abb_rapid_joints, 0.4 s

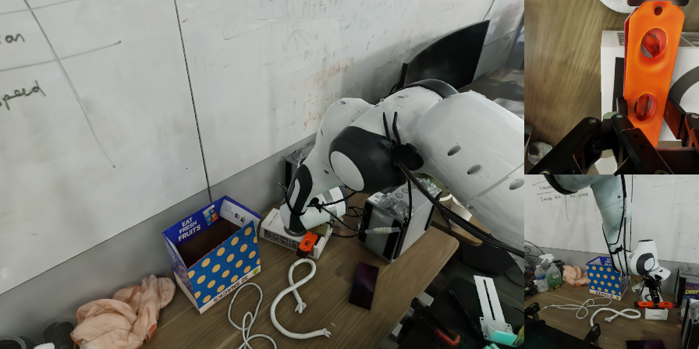R joints 1 63 -16 -97 15 167 47, 623 -202 72, 9 -19 -98, 92 38 1, 40. Camera 110 398 888, 64 -49 -59, -63 -78 -4
MoveAbsJ [1.2,63.1,-16.2,-97.2,15.4,166.5,47.1], vmax, fine, tool0;
g_MoveTo 40.0;

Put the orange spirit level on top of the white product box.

MoveAbsJ [0.6,63.5,-15.9,-96.2,15.7,166.0,47.0], vmax, fine, tool0;
g_MoveTo 0.5;
